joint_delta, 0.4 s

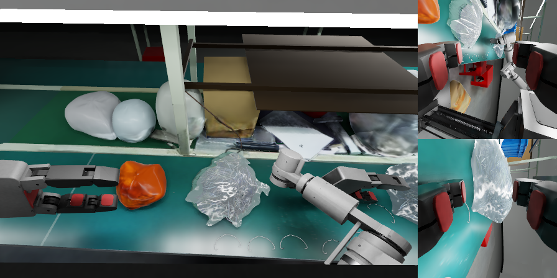R joints 135 -101 45 37 139 116 27, 511 -653 69, 6 -96 -27, -9 -28 96, 105. L joints -76 -46 60 -115 -119 89 -26, 405 261 258, 19 -93 -33, 1 -33 94, 106. Torso joints 540. Base. Head 0 46. Camera 137 1 741, 69 0 -72, 1 -100 0

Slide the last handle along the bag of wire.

R494511489519510510498501 B500500500
